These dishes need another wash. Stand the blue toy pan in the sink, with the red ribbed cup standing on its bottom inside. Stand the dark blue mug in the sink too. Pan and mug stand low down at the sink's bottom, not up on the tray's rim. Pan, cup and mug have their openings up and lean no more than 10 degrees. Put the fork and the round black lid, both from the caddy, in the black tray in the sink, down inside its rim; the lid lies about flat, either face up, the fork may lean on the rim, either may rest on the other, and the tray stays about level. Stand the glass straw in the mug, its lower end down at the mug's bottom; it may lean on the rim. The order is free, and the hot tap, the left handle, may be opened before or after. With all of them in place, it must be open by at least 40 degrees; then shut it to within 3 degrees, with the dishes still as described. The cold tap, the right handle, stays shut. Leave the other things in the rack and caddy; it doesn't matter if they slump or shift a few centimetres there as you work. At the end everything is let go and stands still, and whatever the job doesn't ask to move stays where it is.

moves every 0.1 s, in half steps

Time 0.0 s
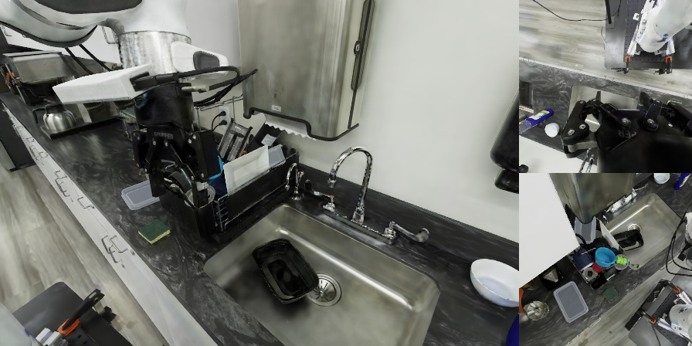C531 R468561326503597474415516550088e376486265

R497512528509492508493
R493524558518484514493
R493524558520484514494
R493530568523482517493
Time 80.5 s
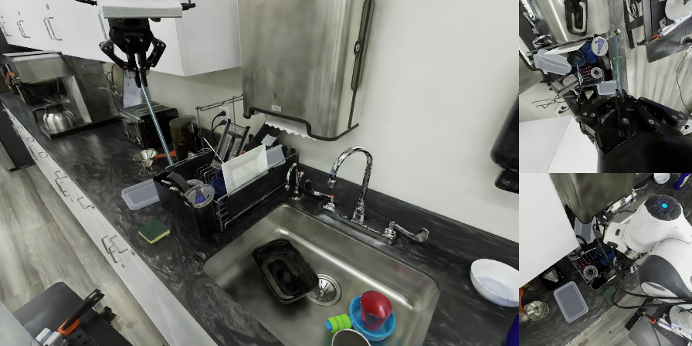C531 R429532405487598517418499442009e388479285

R501496506
R501496506
R501496504
R501498504
hold
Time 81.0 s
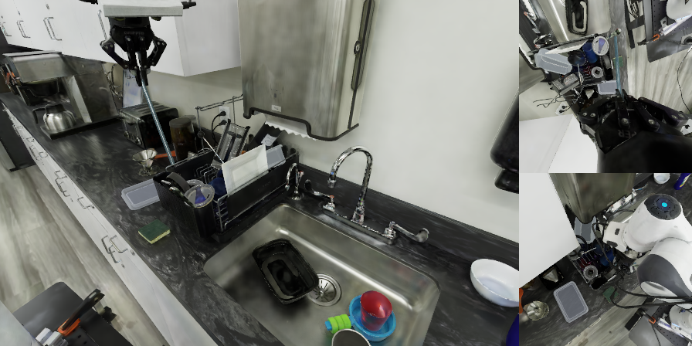C531 R429532406487598518418500442008e388479286

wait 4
R518508503500502502492e504498509
R568530515503508507492e518496532
R650568522506516511492e543494565
R745614518511524518492e577496598
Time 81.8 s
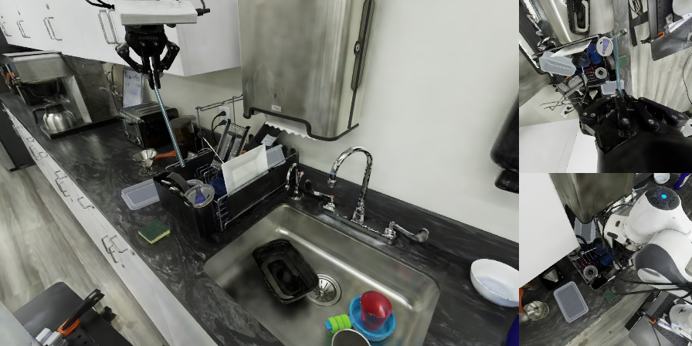C531 R440536408486597521416499446008e391479290

R706602510507518516492e569498586
R760636484509526516492e597508598
R804666444512534510492e626522599
R738628449511526506492e598520574
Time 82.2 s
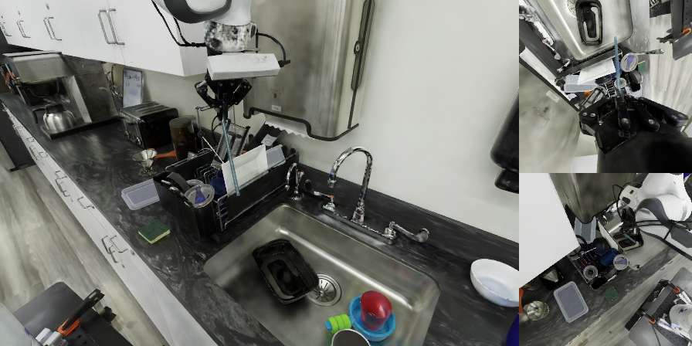C531 R480557404483594529409496460008e405479302

R777666390509534504492e625534571
R682610422506522501492e587528547
R719646364506530499492e613542538
R652604398504522499492e583532522
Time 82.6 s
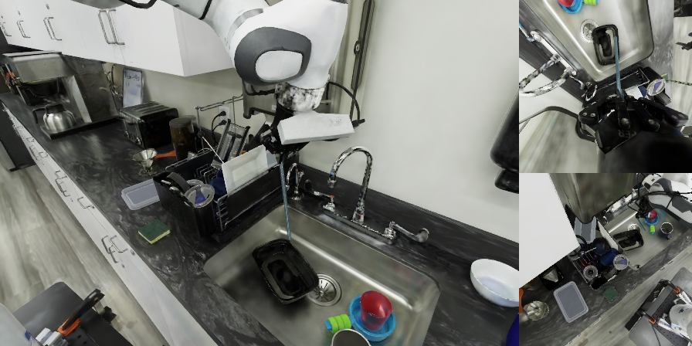C531 R514578386488593534403497474008e420484310

R681642339503528496492e607546516
R682660300501532494492e617556508
R636624343499524496492e589546503
R614620338496522497492e586548498
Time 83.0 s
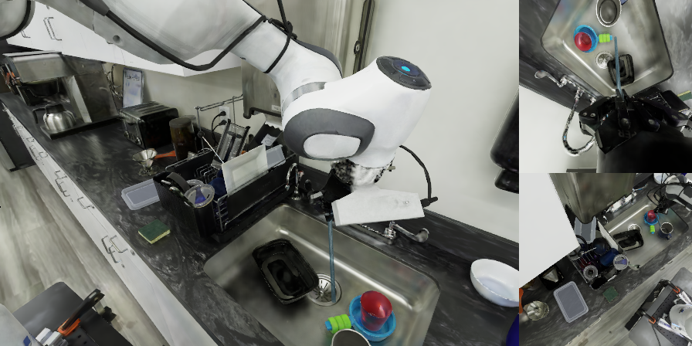C531 R537598362495593535401499488008e433490311

R576582388498514498492e560536497
R546546440501508496492e535522498
R523518476
R508500500
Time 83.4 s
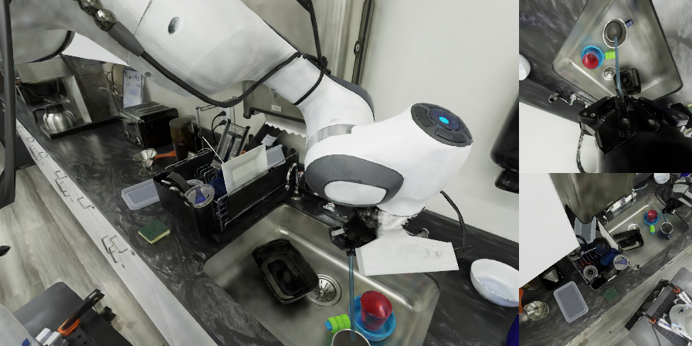C531 R546609347498594534400500495008e441494311

R501492506
R499492506
R497494504
R496496499
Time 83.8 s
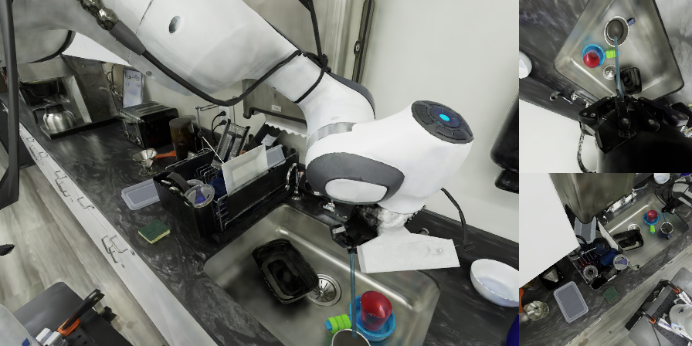C531 R547608348499594535400501495008e441495311

R496498499
R496498499
R494498499
R494498497
R494498497
R494498497
R494498497
R494498497
R495528495498500502492
R494560491496500501492
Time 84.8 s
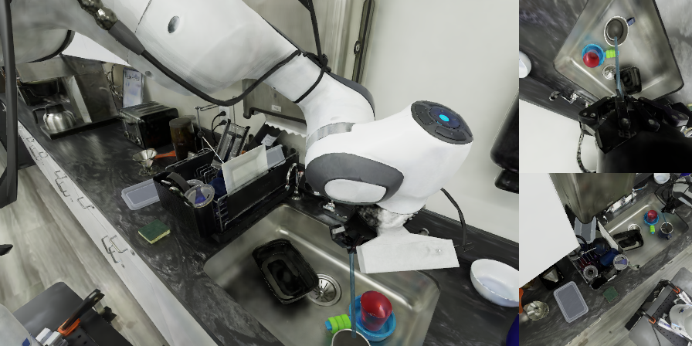C531 R546609348499594535400500494008e441495311

R496566489
R502586490492500500492
R508598491492500500492
R511582496492500499492
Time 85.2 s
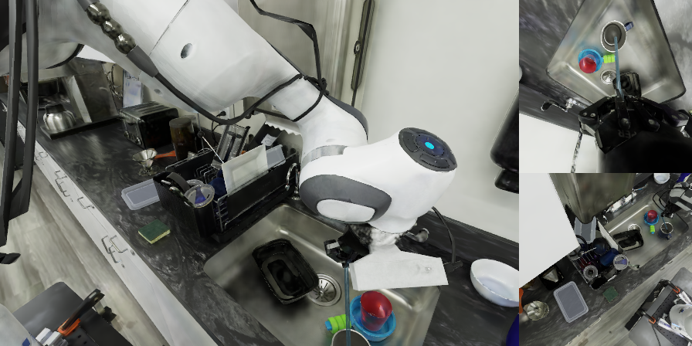C531 R544619346498595532400500494008e443497312

R513582498490500498492
R515576499490500498492
R512566500490500498492
R512562500490500498492
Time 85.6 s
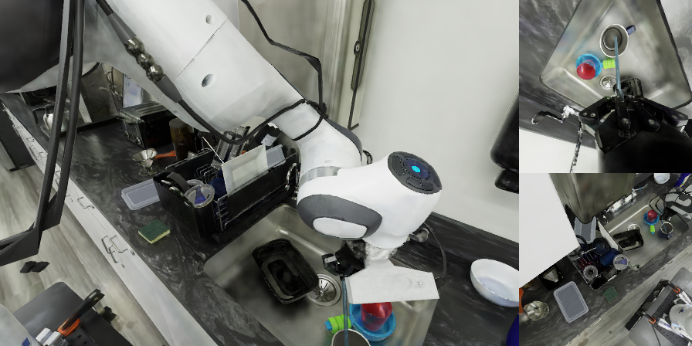C531 R544628345498596529400499495008e447500315

R514556501490500498492
R514550503490500498492
R514546503490500498492
R514536503492500499492
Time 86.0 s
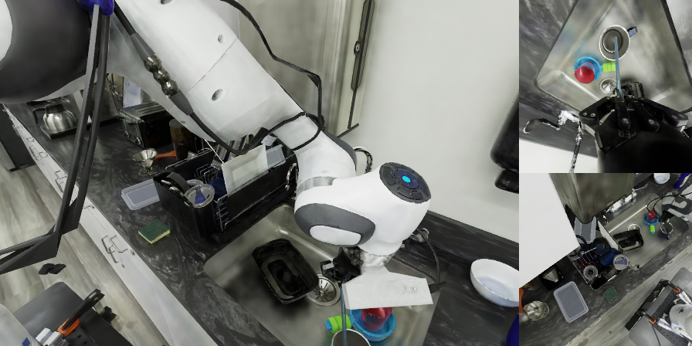C531 R544633345498596526400500494008e449502316

R516534501492500499492
R516532501492500499492
R516532501490500498492
R516532501490500498492
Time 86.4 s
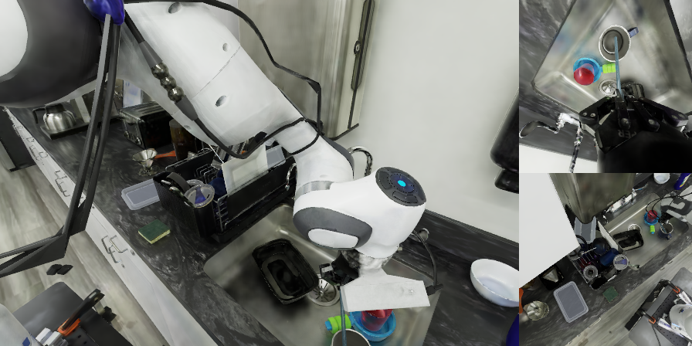C531 R544635345498597525400500494008e449503317

R516530501490500498492
R516526499492500500492
R516522499492502500492
R519518497492502499522
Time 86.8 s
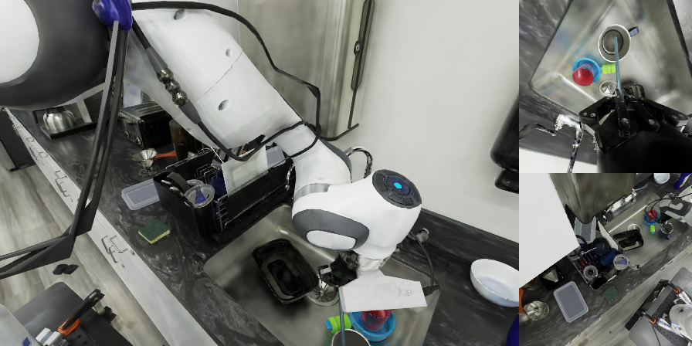C531 R544637345498597524400500494009e450504318

R519516497492502499522
R519516497492502499521
R518516499492502500512
R516516499494502501500
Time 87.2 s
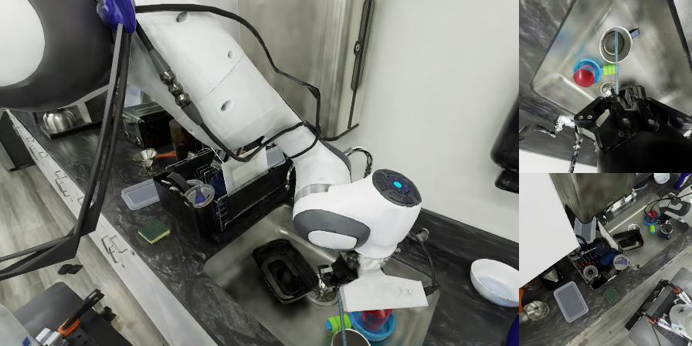C531 R545638345499597523400500494030e450505318

R512512500
R508508500
R502502498
hold
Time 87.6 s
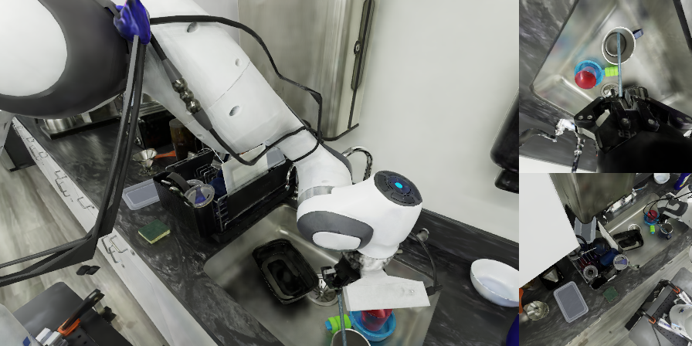C531 R547640345499598521400500495030e452507320

R496494499
R496494499
R494496501
R494496501
R494496501
R494496501
R494496501
R494496501
R496496501
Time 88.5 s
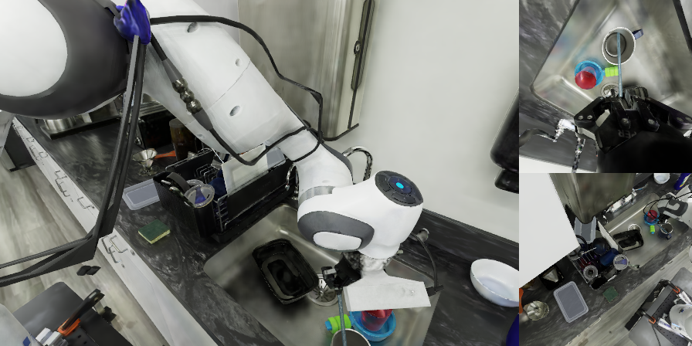C531 R547640345499598521400500495030e452507320

R496496499
R496496499
R498496500
R496496499
hold
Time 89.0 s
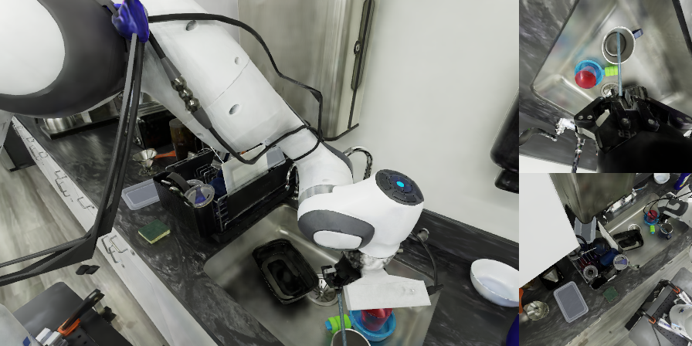C531 R546639345499598521400500495030e452507319

hold
R496502497
R496502497
hold
hold
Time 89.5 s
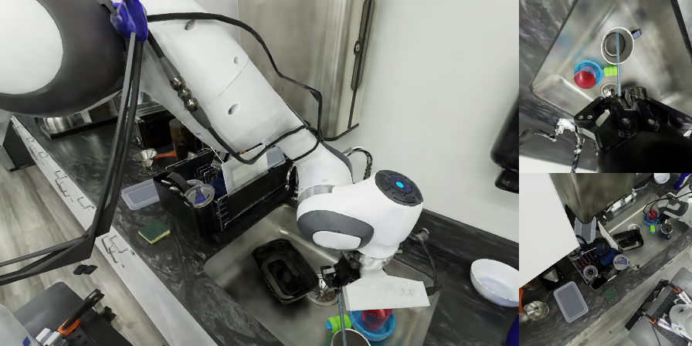C531 R546639345498598521400499495030e451506319

hold
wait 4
R501454496
R501408492
R477374506500494498500
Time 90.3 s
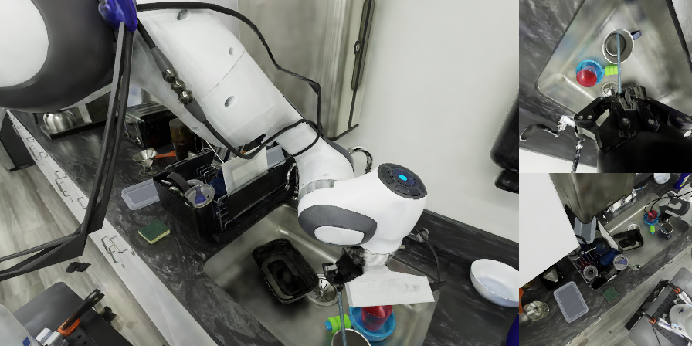C531 R547634344499598521400500494030e449504318

R448360519498490498500
R411372540499486496500
R383390557497484495500
R370406565497482495500
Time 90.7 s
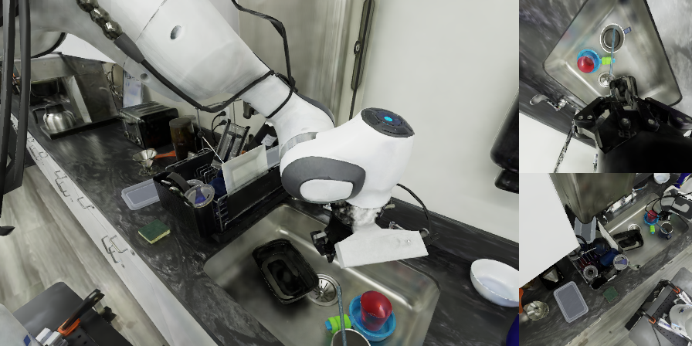C531 R537615351500598521401503486030e436493314

R366414562497482493500
R371416559498482491505
R377414556498482489505
R381412557498482489506
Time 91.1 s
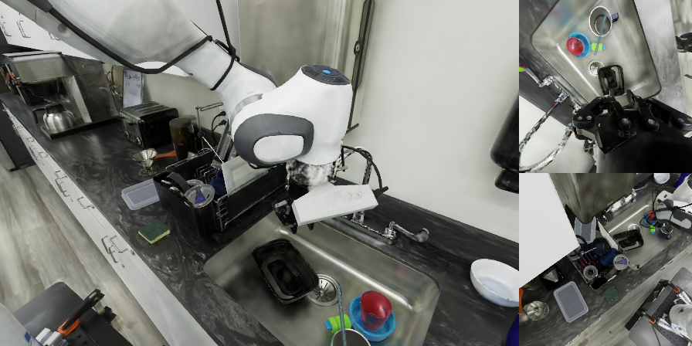C531 R519603361500598520404505474035e421484309

R385410560498482489500
R385410562500482490500
R383410561500482490500
R381410561500482492500
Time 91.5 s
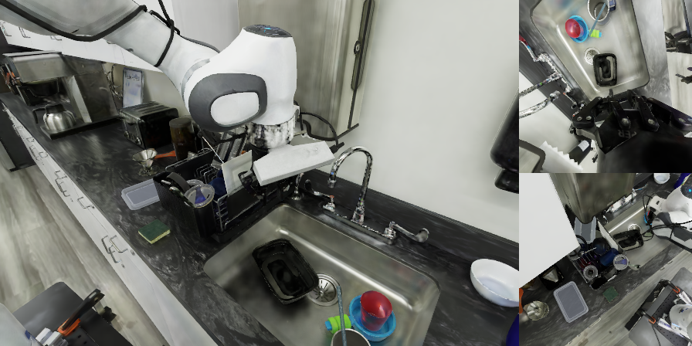C531 R504591370503598519407510465037e408480301

R383410559500482492500
R383410559500482492500
R387410560498482491500
R396424554498482491505
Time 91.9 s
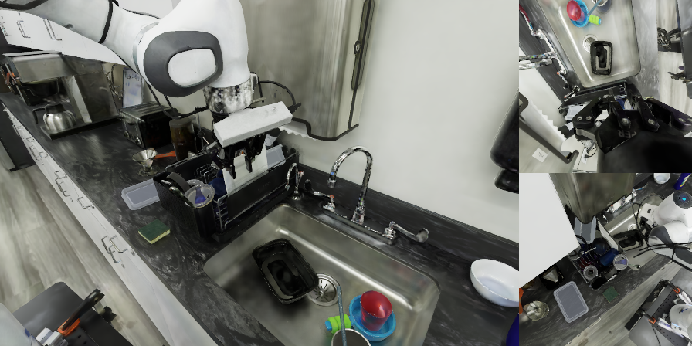C531 R484577381505598519413514453038e396478292

R407440550499484494505
R416452543499486494500
R443470530499490496500
R443484532499490496500
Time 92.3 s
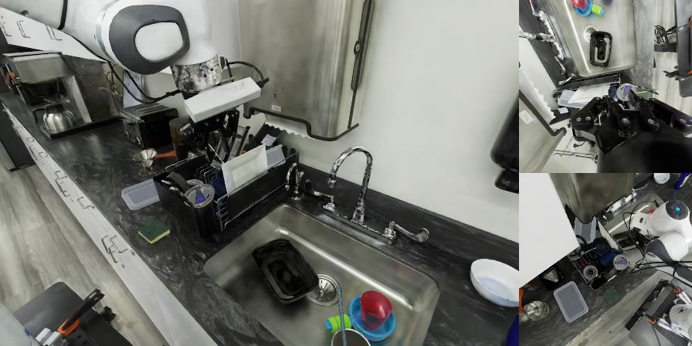C531 R472570387507598519418517445042e389479288

R438494535499486496500
R425498543497484493500
R440498536499488496500
R440506537499486494500
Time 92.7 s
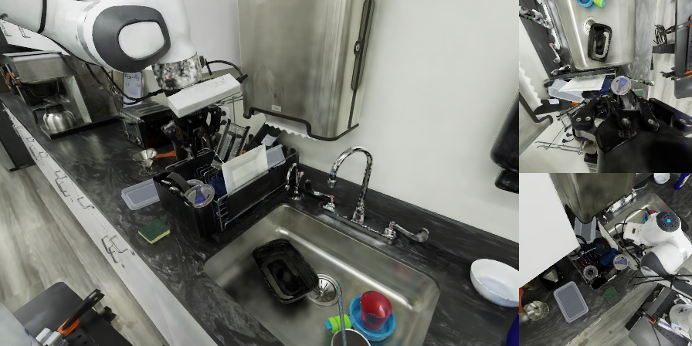C531 R462571392508598518423517438042e387479286

R440518537501484492500
R433528542502482490500
R448522537501486492500
R446528537501486492500
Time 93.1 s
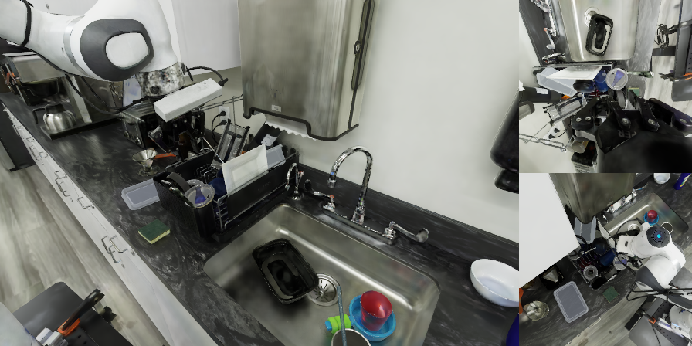C531 R452575396509598517430519431042e386479286

R446530539503484493500
R441536542503484493500
R450530537503486493500
R456528537503488493500
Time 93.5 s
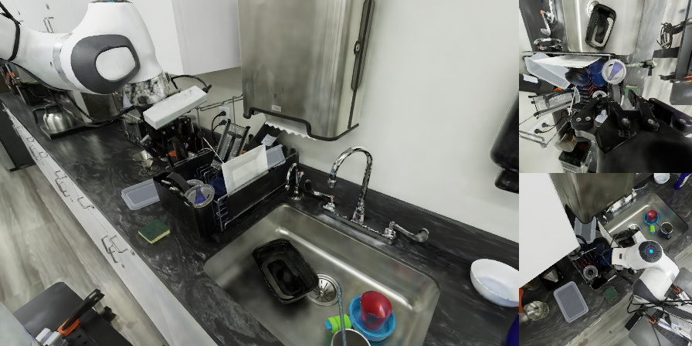C531 R443580399511598517437521425042e385479286

R465524536503490494500
R469522537503490496500
R473520536503492496500
R477516536503494496500
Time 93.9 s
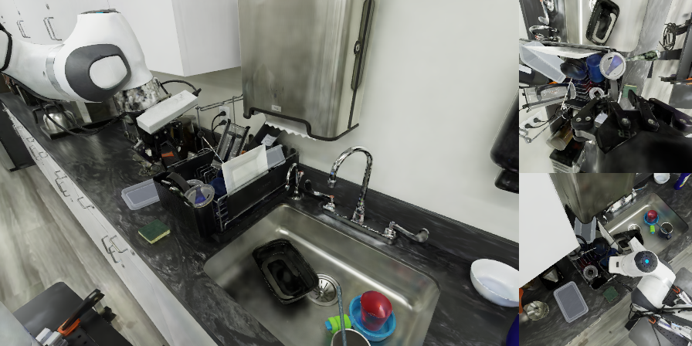C531 R438584401513598518442522421042e385479286

R481514535
R483512534504496499500
R486512532
R488512532504498501500
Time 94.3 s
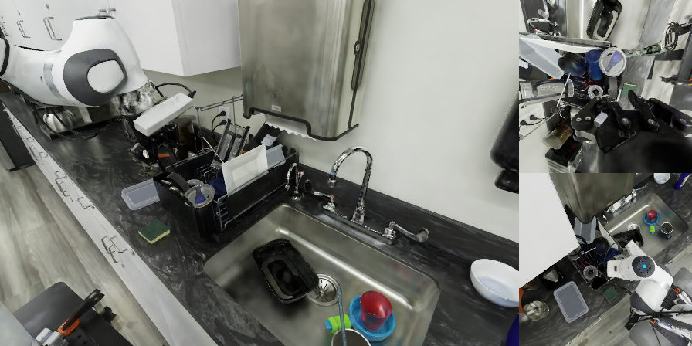C531 R435585402513597518445523420042e385479287

R486512532502498500500
R490508531
R492506529
R497502528
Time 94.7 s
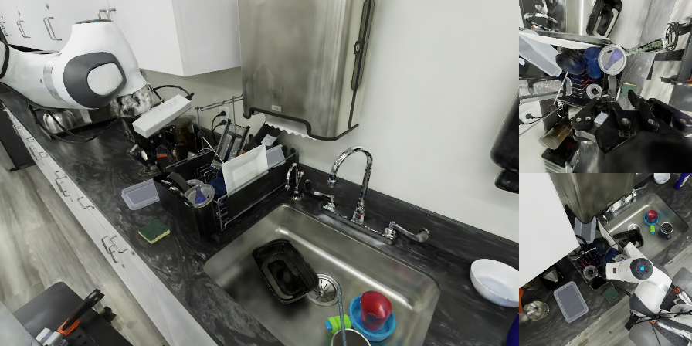C531 R434587402513598518446522419042e385479288

R499500528
R501500527
R501500527
R499500524
